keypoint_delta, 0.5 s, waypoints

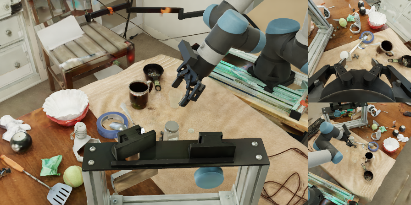R 78 742 870, -51 85 -10, -21 -1 98, 85. Camera 910, 0 67 75, 100 0 0

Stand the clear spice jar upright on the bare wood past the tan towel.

R550565456474465474450466468
